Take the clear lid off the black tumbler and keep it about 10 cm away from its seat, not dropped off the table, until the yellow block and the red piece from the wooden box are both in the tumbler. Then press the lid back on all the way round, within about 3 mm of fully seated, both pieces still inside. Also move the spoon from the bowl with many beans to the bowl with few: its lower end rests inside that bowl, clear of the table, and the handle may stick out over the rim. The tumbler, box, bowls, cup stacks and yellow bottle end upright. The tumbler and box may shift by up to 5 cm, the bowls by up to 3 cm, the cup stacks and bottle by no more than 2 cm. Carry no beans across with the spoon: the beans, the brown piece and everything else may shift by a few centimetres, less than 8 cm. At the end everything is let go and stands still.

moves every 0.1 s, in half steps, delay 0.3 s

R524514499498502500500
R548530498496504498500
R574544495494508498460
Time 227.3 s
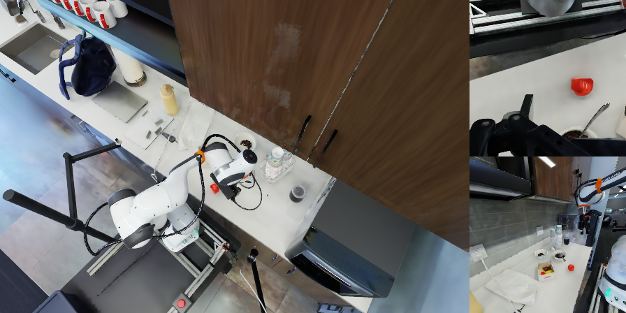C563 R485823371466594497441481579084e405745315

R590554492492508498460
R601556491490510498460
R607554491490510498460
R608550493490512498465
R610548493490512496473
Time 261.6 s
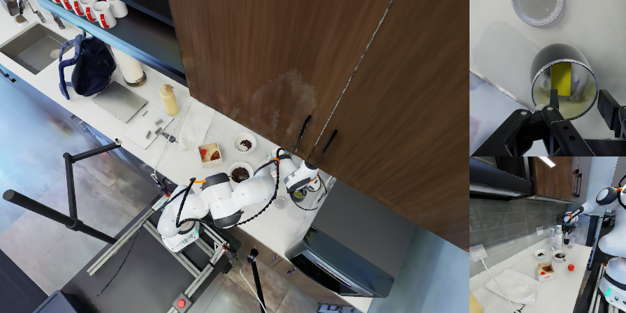C563 R589864385505600503496497600043e484756336

R309518469490496492500
R312516487488492491500
R318516500486492491500
R329514522484488491500
R342514541484486491500
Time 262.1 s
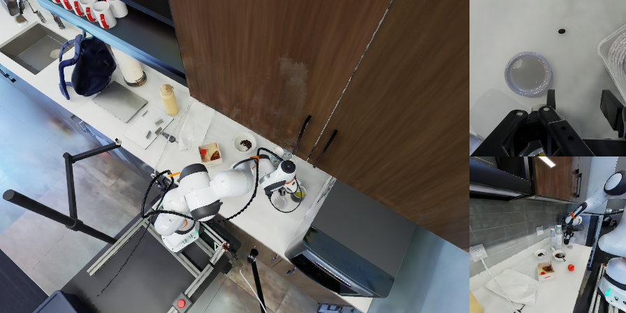C563 R560867388502600509493492599045e464743340

R359512564484484491500
R374512580488484493500
R382512587490484496500
R384514591494488498500
R380514591494492498500
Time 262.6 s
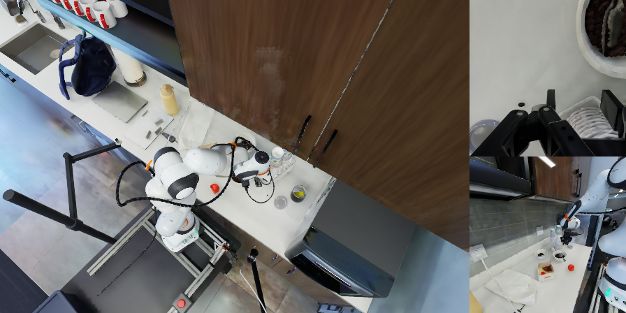C563 R528870403499600508484492598045e441738357

R376514590496494498500
R372514586496496496500
R370514580498496496500
R368512574498498494500
R369512572500500492500
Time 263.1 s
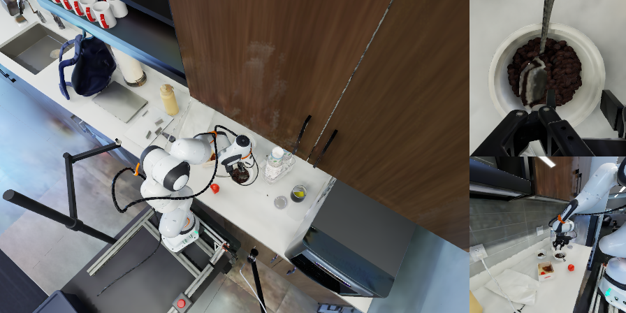C563 R504872426495600508472490596045e431738361

R371512570500502490500
R371514570502504490500
R375514568502504490500
R377514570504504490500
R409528554504504492500
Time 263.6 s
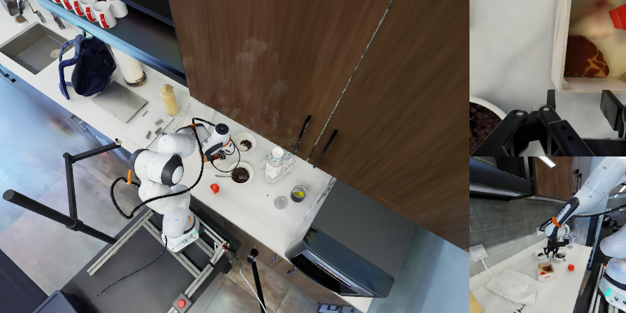C563 R475873446491599511467487593045e424739363

R442536541504506494500
R481532523502506496500
R505526512502506498500
R516518509502506498500
R516512507
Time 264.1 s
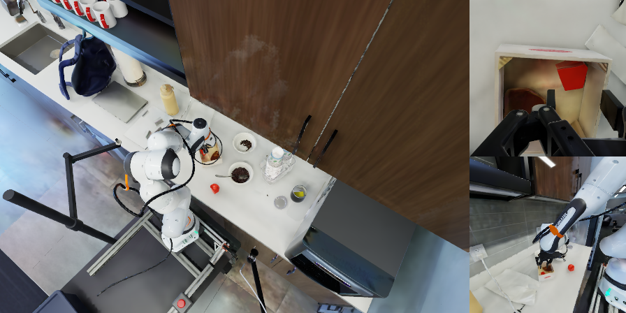C563 R452877457495599512465487593045e420740365

R514508505
R512504505
R514504503
R514504503
R514504503
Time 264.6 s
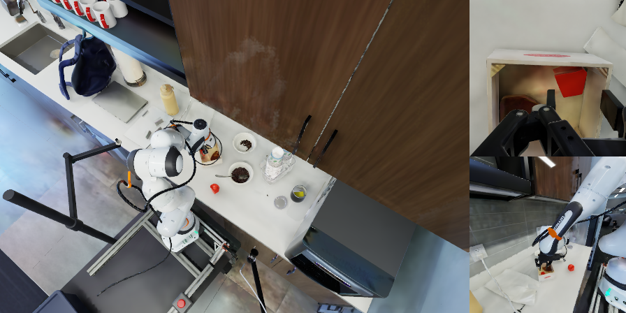C563 R451880458494599512467486593045e422740368

R512504501
R510504498
R506504498
R504504496
R502504496
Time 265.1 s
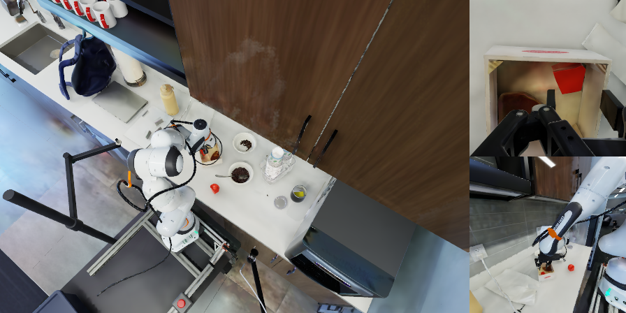C563 R452880459495599513467486593045e423740368

R502504496
R502504496
R502504496
hold
hold
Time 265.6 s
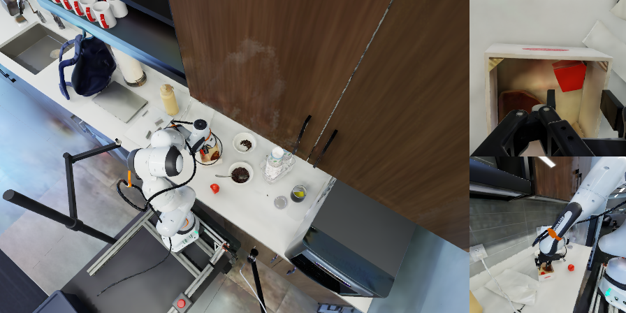C563 R453880459495599513467486593045e422740368

hold
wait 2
R498506504
R498514506
R502518508
R506520506
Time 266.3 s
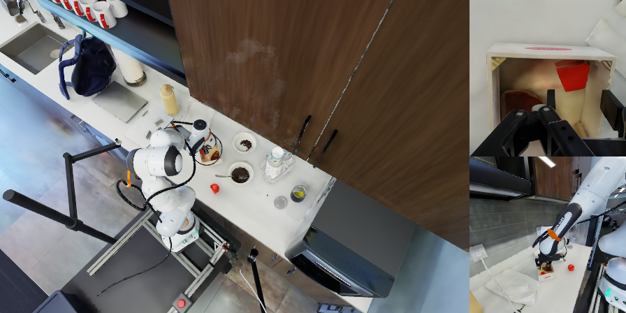C563 R453881459496599513468486594045e421741369

R510522506500494498500
R510516510502494498500
R509516514502492498500
R507516516502492500500
R505512518502492500500
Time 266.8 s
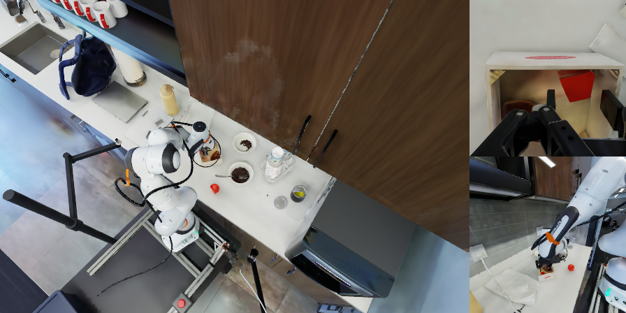C563 R452885458496599513470487595045e419742372

R507514520502494500500
R507514520502494500500
R507512520502494500500
R507510520502492498500
R507508518502492498500
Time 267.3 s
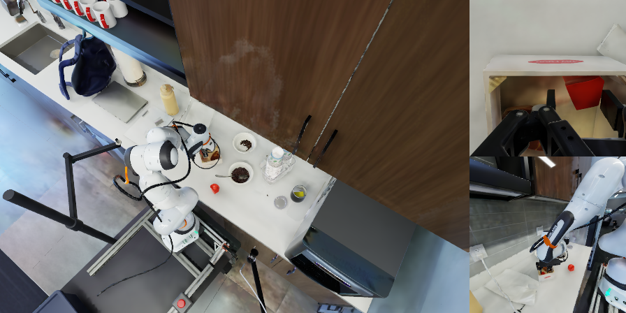C563 R452889457496599512470487595045e416744376

R507508512502492498500
R508508508500494498500
R508508506500494498500
R508508504498494498500
R508508504498492498500
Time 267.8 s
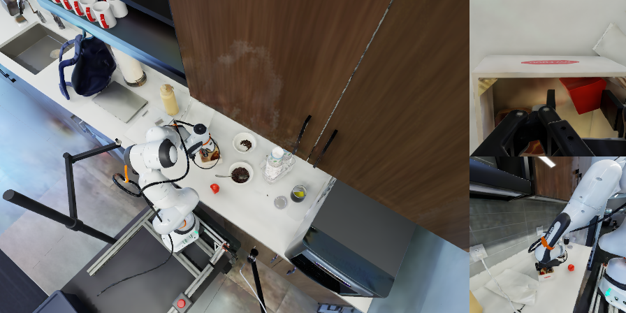C563 R452891459496599514470486594045e415746378

R508508504498492500500
R508508502498492500500
R508508502498494500500
R508506502498494500500
R508506502498494498500
R508496502498494498500
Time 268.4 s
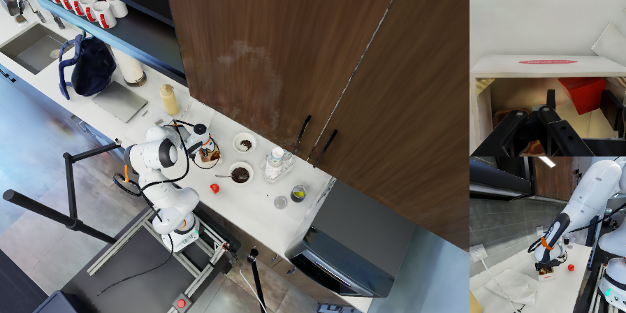C563 R452891459496599514470485594045e415746378

R508484502498494498500
R508480504498494498500
R506476504498494500500
R500480504
R498482502
R496484502
R494486502
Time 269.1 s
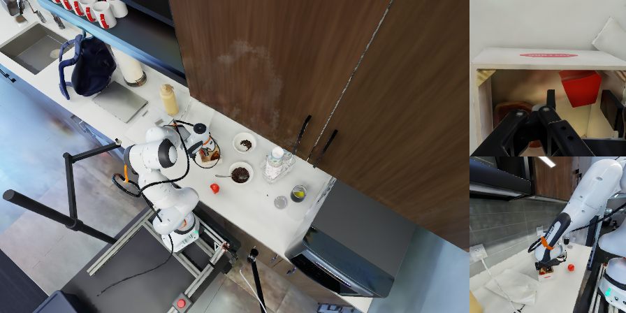C563 R453890460497599514469486594045e415746378

R494486502
R494486502
R494486504
R494488506
R494490508
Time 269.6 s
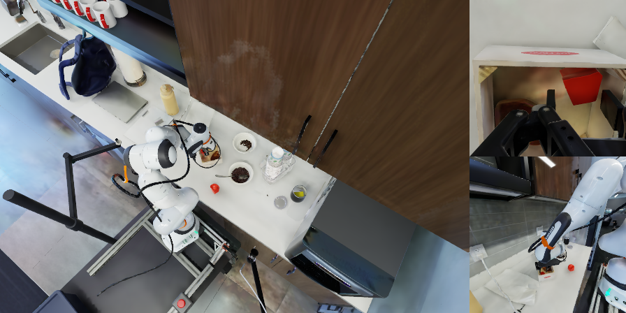C563 R454889459498599513468487594045e415746377

R496492506
R498496504
hold
hold
hold
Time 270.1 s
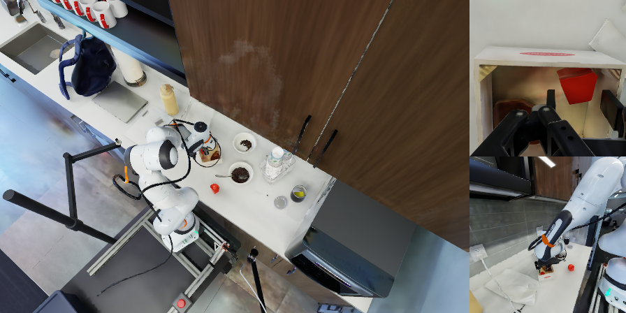C563 R453888460496599513467486593045e416745376

hold
R504506504
R506508506
R506512508
R506514508
R506518506
R508522506
R508526504
R508528504
